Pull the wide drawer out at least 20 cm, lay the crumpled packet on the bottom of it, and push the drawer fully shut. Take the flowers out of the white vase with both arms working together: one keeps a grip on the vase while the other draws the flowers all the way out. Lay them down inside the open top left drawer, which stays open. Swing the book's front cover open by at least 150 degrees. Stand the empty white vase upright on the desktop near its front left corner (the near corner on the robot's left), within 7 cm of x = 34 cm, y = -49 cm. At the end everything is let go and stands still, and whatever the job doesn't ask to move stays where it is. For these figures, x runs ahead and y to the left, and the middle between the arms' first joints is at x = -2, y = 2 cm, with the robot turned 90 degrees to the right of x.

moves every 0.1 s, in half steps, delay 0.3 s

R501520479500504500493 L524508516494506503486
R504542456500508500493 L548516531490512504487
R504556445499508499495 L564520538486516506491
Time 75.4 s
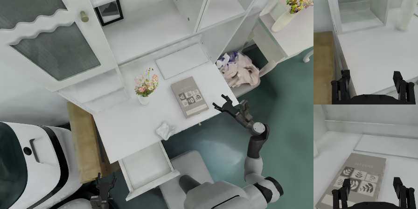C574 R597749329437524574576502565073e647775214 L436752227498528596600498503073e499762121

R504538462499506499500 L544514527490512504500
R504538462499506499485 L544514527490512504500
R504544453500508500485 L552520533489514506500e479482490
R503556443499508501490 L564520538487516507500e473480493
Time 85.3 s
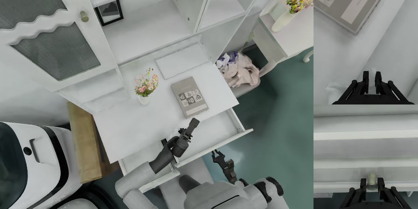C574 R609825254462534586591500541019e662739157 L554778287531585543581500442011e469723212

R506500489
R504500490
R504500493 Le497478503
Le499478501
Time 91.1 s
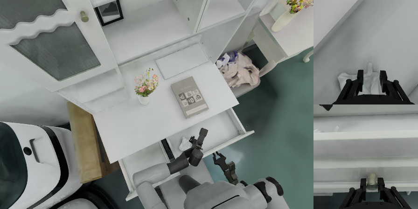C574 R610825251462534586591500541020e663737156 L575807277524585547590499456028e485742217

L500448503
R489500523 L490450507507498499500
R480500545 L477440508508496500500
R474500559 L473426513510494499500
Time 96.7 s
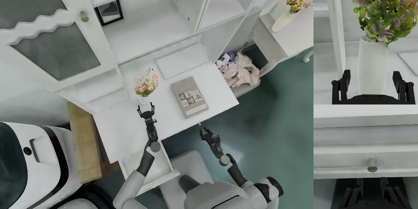C574 R591823293462534586591500541030e654763176 L487757326476500597597500524071e464741193

R503498503
R503498503
R503498503
hold
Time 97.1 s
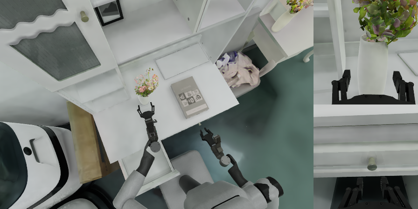C574 R591823293462534586591500540030e654763175 L487757326476500597597500524071e464741193

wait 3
R503470494501496501500 L500500523
R504440490504492501500 L499500544
R504428487506490503500 L496496552
R503428486504492504511 L493496541
R504428487506492503511 L491496531
R503430486506490503507 L490496527
R501430487506490503500 L491496528
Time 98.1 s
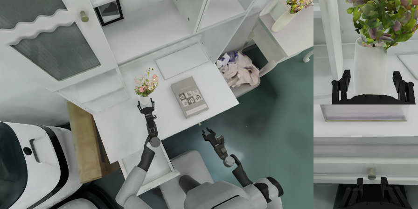C574 R592811291457530585589500545032e660758173 L486758334476500597597500524071e467742199

R500428489506492503500 L493496527e517508514
R499428490507492504500 L493496527e517508514
R489430494507490504500 L490500524
R479430501508488506500 L491500525
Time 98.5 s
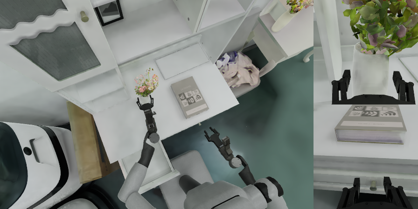C574 R593796289451526584586500550040e665751171 L485758339476500597597500524071e470742202

R476432504510488507500e503500503 L491496525
R466442511510490507516e496516513 L496496516501500499460
R455448520507490507516 L497496506501500499460
R450454518507490507511 L499498501500500500460
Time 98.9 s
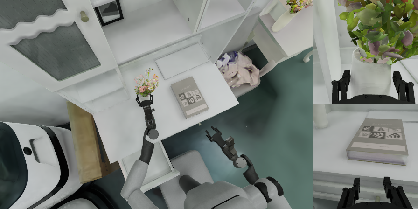C574 R590782289444519581582500557040e669748171 L484758344476500597597500524071e473742205

R467468513507492504500 L499496501500500500460
R472480508503494503517 L499496501500500500460
R472482508503494503517
R472480508503494503511
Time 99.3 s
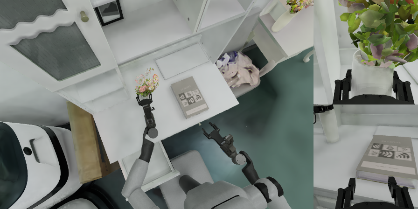C574 R583772292439512578579500562056e668752175 L483758346476500597597500524062e474742206

R477484508
R482488507500496503500
R484488504
R486494503
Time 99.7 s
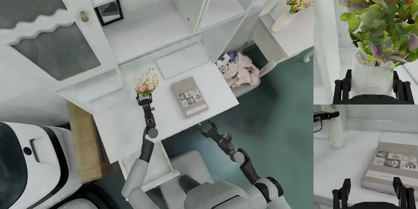C574 R578769294436509576577499564072e668756179 L483758346476500597597500524062e474742206

R487494501501498501500
R489494503
R490496501
R490496501500496500500
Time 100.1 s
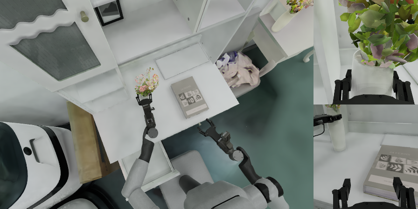C574 R575767295435508575576500565072e667758181 L483757346476500597597500524062e474742207

R493496501
hold
hold
hold
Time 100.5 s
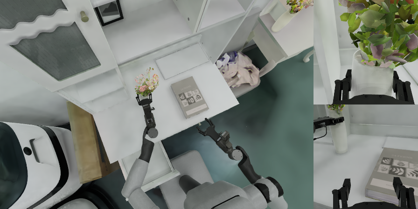C574 R573765296434507574575500567072e666759183 L483757346476500597597500524062e474742207

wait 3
R472488494501496501500 L501472496
R445476490503490503500 L503442492
R435468489503488506500 L501426490
R435468489503490506500 L509446469503510500490
R432466489504490504500 L514468446501518501490
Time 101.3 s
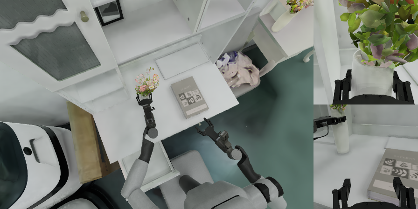C574 R570764296432507573573500568072e665761185 L484755345476501597597500524062e472741205

R435468489503488506500 L510484439500518500490e459502433
R438466489503488506500 L507494436499520499490e463504429
R435468489501488504500 L502500434499522499490
R435468489503490503500 L494502438500520500490
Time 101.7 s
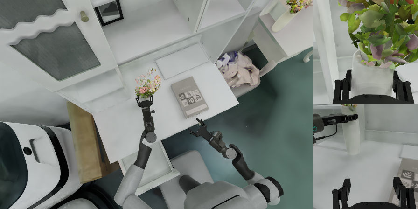C574 R557759293426503567567500574072e661766192 L486744338484499599599500516062e465737198

R435468489504490504500 L490500439500522500490
R434468487503488506500 L485502439500524500490
R435470489503488506500 L475502443500520500490
R435470489503488506500 L476502445500520500490
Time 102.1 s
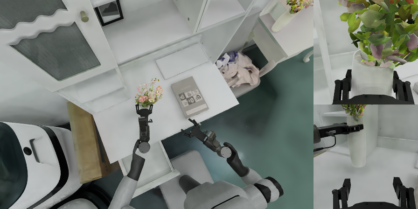C574 R544753291421501561561500579072e655771199 L487744326501499600600500499062e458736184

R434470487501488504500 L476502442500522500490
R436470487503490503500 L473502445499520501490
R435468489504490504500 L472504446499518501490e494486449
R435468489503488506500 L475502446500520500490e496490453
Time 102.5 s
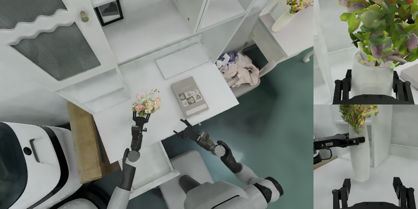C574 R531747289416497555555501584072e647775207 L484743314518499598598500482062e453731171

R441470489501488504500 L473504450499518499490
R462482493501494501500 L479504470499510499490
R467484493501494501500 L487502490
R467486493500494503500 L496502499
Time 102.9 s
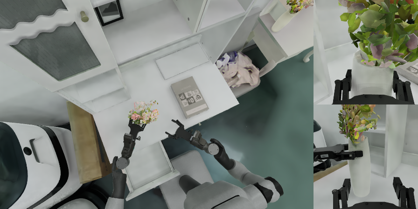C574 R519741287412494548548500588072e638778214 L480743303534500594594500466062e451727162

R470484493501494504500
R475488494
R479488496
R483490494501498501500
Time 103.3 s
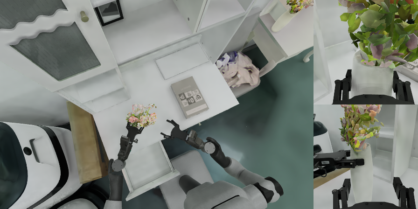C574 R513739286411493544544500590072e633778218 L479744300537500593593500463062e451726160

R486494494e499498518
R487494496501496501500e500496520
R489494497
R490494499
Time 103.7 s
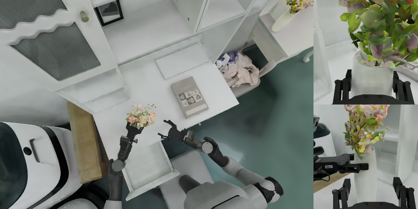C574 R509737285410492543543500590072e630778220 L478744300536500593593500464062e451726160

R489494497
R492496497
R494496497e503498511
Re506498511
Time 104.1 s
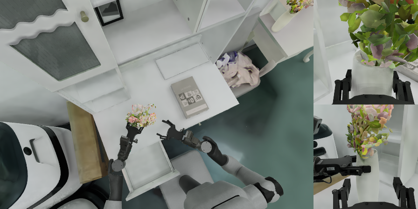C574 R507736285409491541541499591072e630778222 L478744300536500593593500464062e451726160

hold
hold
hold
R473500510
